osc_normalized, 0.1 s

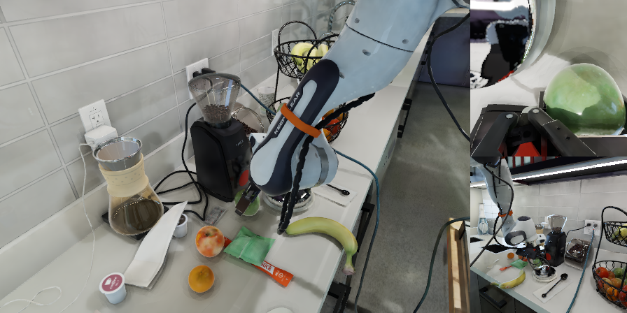R 608 -36 25, 42 1 -91, -3 100 0, 68. Camera 299 527 585, 43 -73 -53, -87 -48 -5

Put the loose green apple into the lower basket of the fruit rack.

[-0.007, 0.001, 0.027, 0.000, 0.000, -0.008, 0.37]
